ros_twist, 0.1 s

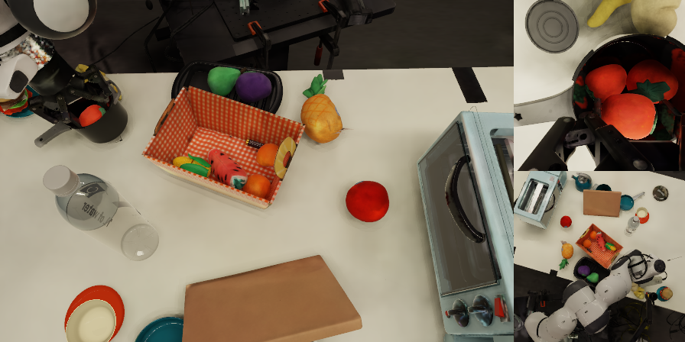R 289 -531 69, 2 15 -99, -11 98 14, 64. Camera 806 -366 631, -42 16 -89, 38 92 -2

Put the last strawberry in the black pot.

twist: {linear: {x: 0.000, y: 0.000, z: 0.000}, angular: {x: 0.00, y: 0.00, z: 0.00}}
gripper: {position: 0.064}
